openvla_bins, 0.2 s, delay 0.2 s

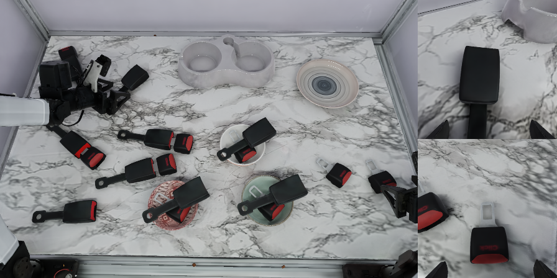R 450 109 665, -19 -29 94, 96 -25 11, 79. L -269 -143 838, 59 -30 75, 77 50 -40, 78. Camera 720, -1 -44 -90

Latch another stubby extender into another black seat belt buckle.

128 128 128 128 128 128 216 128 129 128 127 128 129 212
